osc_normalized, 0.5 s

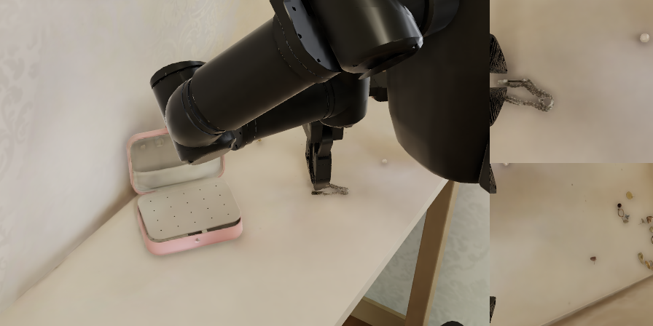R 263 -229 92, 53 9 -84, 15 -99 -1, 92. L 281 35 14, 0 0 -100, -92 39 0, 12. Camera -561 733 964, 64 -42 -64, -55 -84 0

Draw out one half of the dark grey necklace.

[0.000, 0.000, 0.000, 0.000, 0.000, 0.000, -1.00, 0.003, -0.001, 0.001, 0.000, -0.004, 0.015, 1.00]
